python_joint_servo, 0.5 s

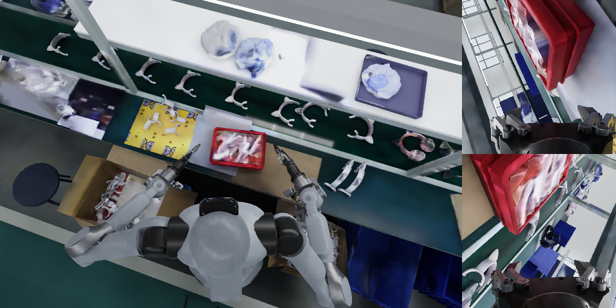R joints -110 56 59 133 -78 22 -8, 398 -276 211, 90 36 -26, 2 57 82, 86. L joints 76 -26 -3 -117 65 5 -8, 443 132 132, 76 -60 -24, 4 41 -91, 90. Camera 1 -21 1312, 32 -2 -95, -3 -100 1
right.servo_j([-1.920, 0.978, 1.036, 2.323, -1.365, 0.389, -0.138])
right.gripper.move(0.086)
left.servo_j([1.319, -0.453, -0.053, -2.049, 1.142, 0.083, -0.143])
left.gripper.move(0.090)

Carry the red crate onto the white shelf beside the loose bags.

right.servo_j([-1.855, 0.934, 0.857, 2.197, -1.514, 0.319, -0.018])
right.gripper.move(0.087)
left.servo_j([1.197, -0.521, 0.023, -2.006, 1.307, 0.021, -0.098])
